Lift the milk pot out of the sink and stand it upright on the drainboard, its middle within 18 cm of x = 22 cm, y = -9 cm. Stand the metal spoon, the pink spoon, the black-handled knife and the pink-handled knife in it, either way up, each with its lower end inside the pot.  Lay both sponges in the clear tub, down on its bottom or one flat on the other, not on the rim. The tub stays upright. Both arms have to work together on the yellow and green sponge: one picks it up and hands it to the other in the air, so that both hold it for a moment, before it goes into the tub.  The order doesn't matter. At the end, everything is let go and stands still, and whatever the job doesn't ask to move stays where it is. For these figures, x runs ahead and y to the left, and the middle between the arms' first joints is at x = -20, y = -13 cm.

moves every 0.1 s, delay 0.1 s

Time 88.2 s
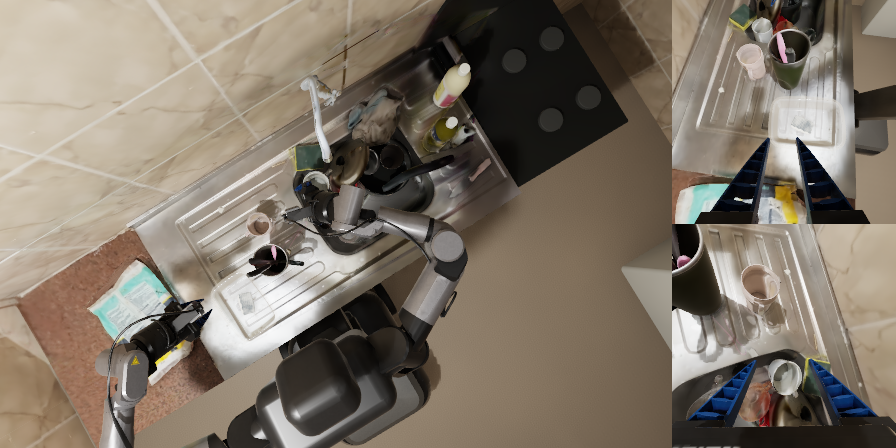C588 R472821282452586519473465590075e566754246 L404803200544582537565500424036e382736112

R482516532514517484500e440516513
R492524533512520486500e444520507
R497529532511523489500
R506532533511524490500
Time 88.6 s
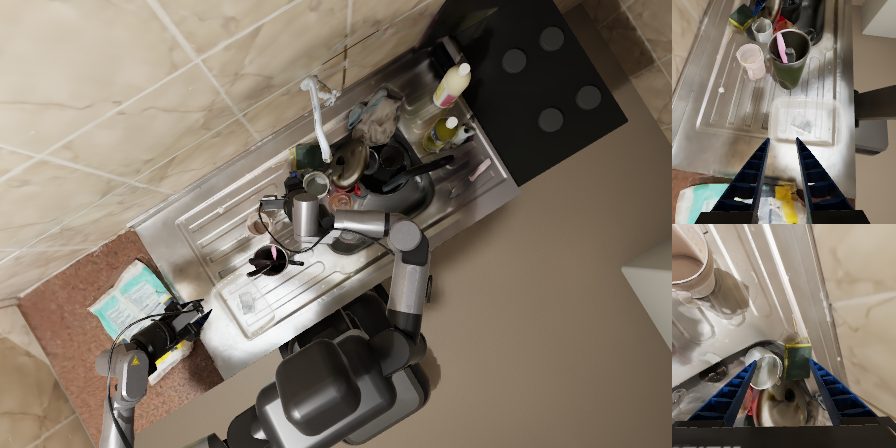C588 R467830297481587546490452587075e542761250 L404803200544582537565500424036e382736112

R506531530510524492500
R507526525508520494500
R505520520507515495500
R503510511504508497500
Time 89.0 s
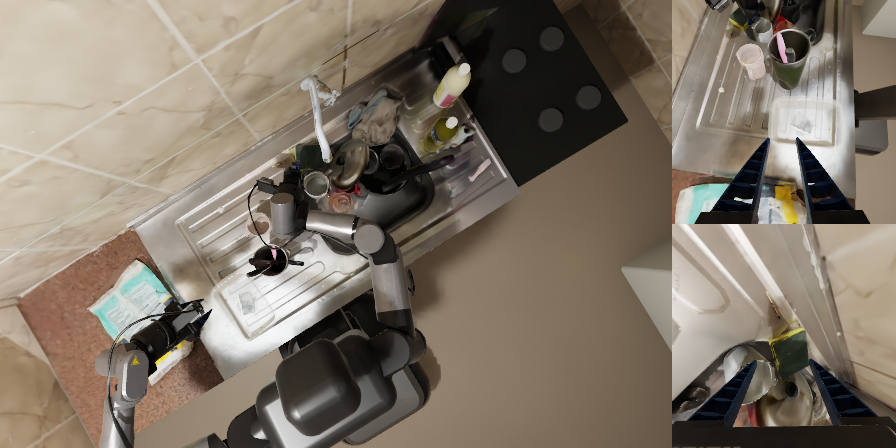C588 R470841308505581558510441580075e525768248 L404803200544582537565500424035e382736112

R500502502e492497498
R500498501e499494501
R500497502
R499498501
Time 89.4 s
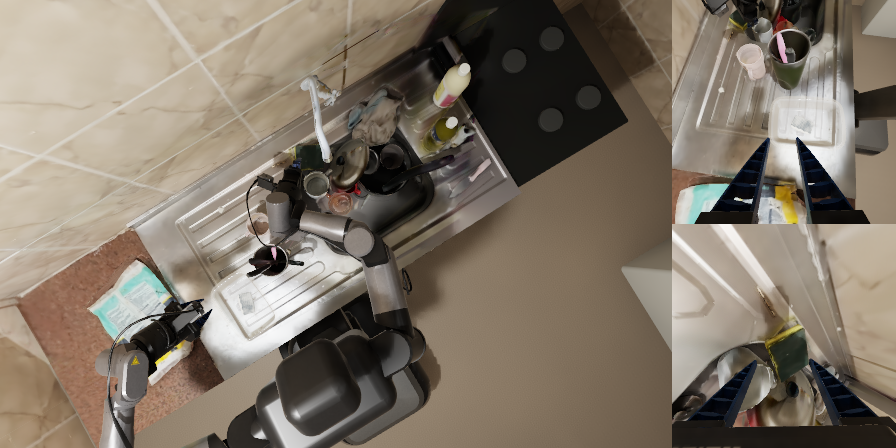C588 R471843311511579561514438577075e519769246 L404803200544582537565500424035e382736112

hold
hold
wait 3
R501506504
R502511508
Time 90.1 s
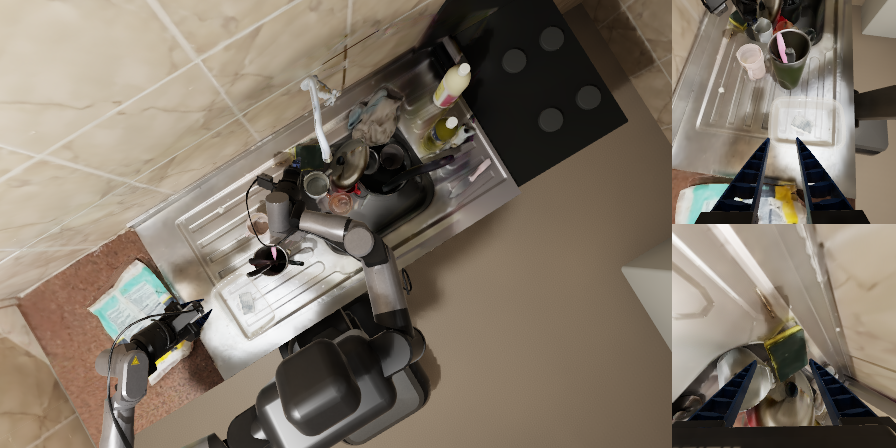C588 R470843311511579561514438577075e519770246 L404803200544582537565500424035e382736112

R505517511
R505520513
R505520512
R505518510
